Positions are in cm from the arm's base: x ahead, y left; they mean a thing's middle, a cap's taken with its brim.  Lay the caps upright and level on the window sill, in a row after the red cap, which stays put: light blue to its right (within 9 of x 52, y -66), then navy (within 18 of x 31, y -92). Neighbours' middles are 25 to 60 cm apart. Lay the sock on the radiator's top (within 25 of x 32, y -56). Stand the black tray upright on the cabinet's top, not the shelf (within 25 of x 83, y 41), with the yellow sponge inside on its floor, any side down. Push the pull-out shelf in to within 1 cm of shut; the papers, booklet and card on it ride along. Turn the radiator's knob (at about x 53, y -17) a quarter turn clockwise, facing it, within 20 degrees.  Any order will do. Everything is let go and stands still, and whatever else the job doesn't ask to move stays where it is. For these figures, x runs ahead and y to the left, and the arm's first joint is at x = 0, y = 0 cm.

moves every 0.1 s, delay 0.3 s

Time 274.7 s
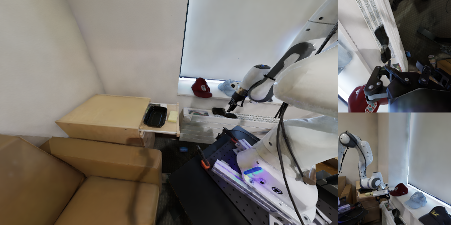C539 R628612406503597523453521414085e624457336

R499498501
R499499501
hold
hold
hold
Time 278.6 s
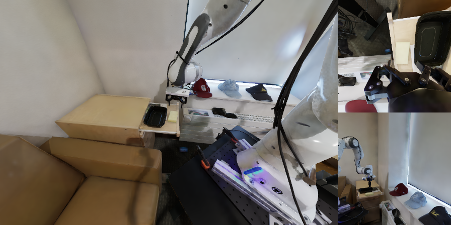C539 R516605394499600500402499520085e562454331

R500504501
R500503502
R499501502
hold
hold
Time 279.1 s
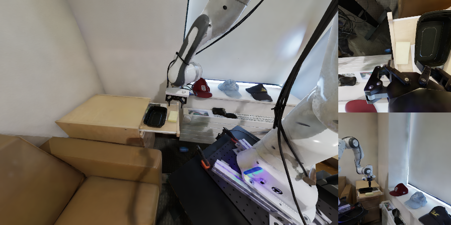C539 R516606394500600500402500520085e562454331

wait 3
R500507499
R499515498
R499522497500499500500
R497526498
R496534500
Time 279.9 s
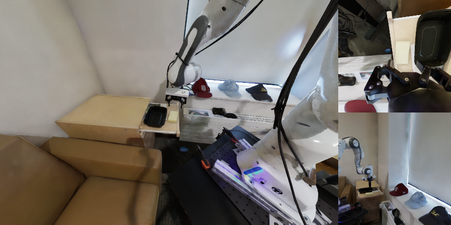C539 R516607394500600500402500520085e561456332

R495541501
R495541502
R495539503
R495531504
R494524504
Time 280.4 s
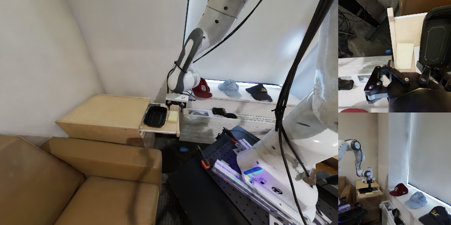C539 R517616393501600499402501519085e558460336

R495517504
R495512503
R495508503
R496506502
R496504502
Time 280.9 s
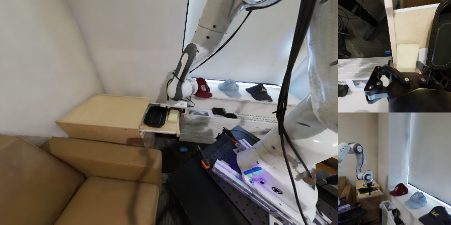C539 R517627393501600499402501519085e554468341

R496503502
R497502502502500501460
R497501501502500501460
R497501501502500501460
R498501500501500501460
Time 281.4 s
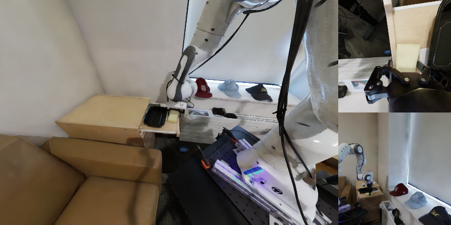C539 R516628393501600499402501519082e554469342

R500501500501500500460
R501501500500500500460
R501501500500500500460
R502501499500500500460
R502500499
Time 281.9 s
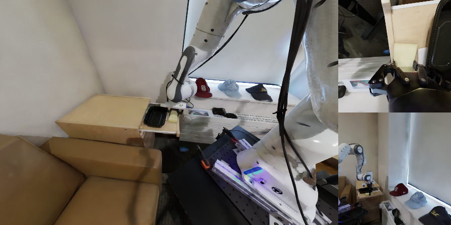C539 R515628393500600500402500519057e554469342

R502500499
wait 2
R501480499
R501460499
R501440498
R503425496
R505436493
R506454490
R508474489
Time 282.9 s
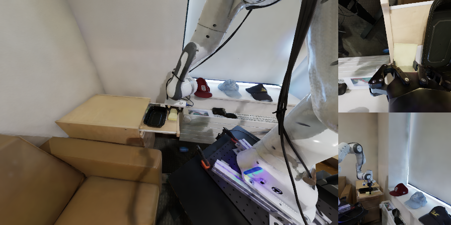C539 R514622395499600502402499519057e555466340

R508488489497500498490
R506493491497500498490
R505493493
R503492496
R501492497
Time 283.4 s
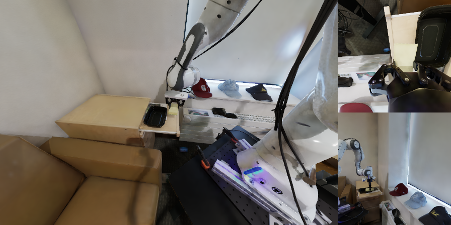C539 R515610395499600502402499519057e559457334

R501493498
R500496499
hold
hold
R499502500
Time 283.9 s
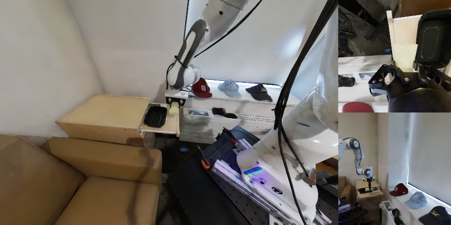C539 R516608393501600500402501519057e560456333

R499502500
R499502501
R499502501
R499502501
R499502501
R499502501
R499502501
R484501498500499501490
R469499496500497501490
R457498495500497501490
R449498495501497500490
R447500495500497499490
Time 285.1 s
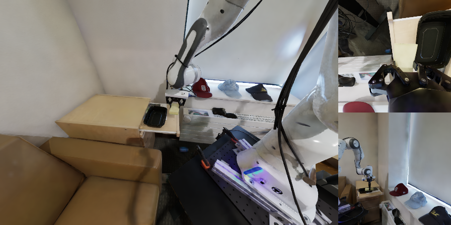C539 R514608392500600500402500518057e560456332

R448501496500497499490
R449505498500497499490
R449508499500497499490
R460509501
R465515502500498499490
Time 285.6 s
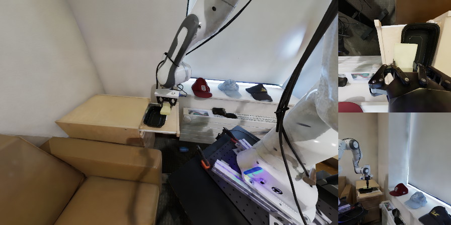C539 R498606388499600500401499514057e555457330

R469521502500498499490
R476529503
R482532503
R487532504
R489528506
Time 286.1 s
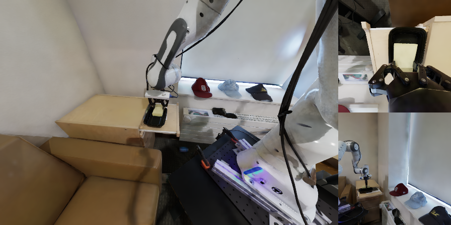C539 R485609386499600500401499511057e549463331

R490524507
R490519508
R491517507
R491515507
R492515507
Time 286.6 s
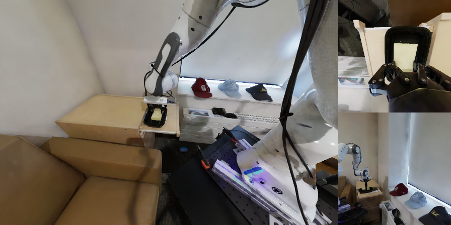C539 R484617386501600498401501510057e545468334

R492515507
R492513507
R492510507
R492507507
R492505506
